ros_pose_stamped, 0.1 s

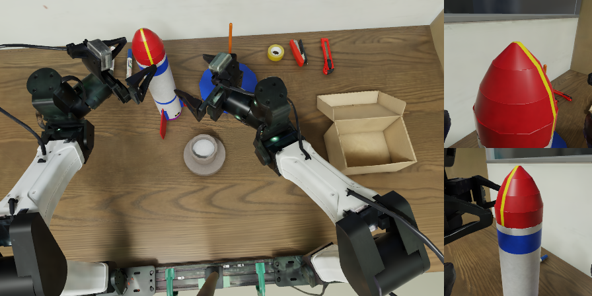R 410 13 309, 60 80 1, 80 -60 1, 97. L 461 133 319, 67 -75 2, -75 -67 -1, 93. Camera 54 -25 835, 34 -2 -94, -7 -100 0
right_pose: {position: {x: 0.4101, y: 0.0126, z: 0.3090}, orientation: {x: -0.628, y: -0.316, z: -0.638, w: 0.314}}
right_gripper: {position: 0.0967}
left_pose: {position: {x: 0.4615, y: 0.1335, z: 0.3194}, orientation: {x: 0.638, y: -0.288, z: 0.653, w: 0.290}}
left_gripper: {position: 0.0929}

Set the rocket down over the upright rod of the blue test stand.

right_pose: {position: {x: 0.4103, y: 0.0124, z: 0.3089}, orientation: {x: -0.628, y: -0.316, z: -0.638, w: 0.314}}
right_gripper: {position: 0.0971}
left_pose: {position: {x: 0.4428, y: 0.1456, z: 0.3275}, orientation: {x: 0.630, y: -0.299, z: 0.655, w: 0.290}}
left_gripper: {position: 0.0941}
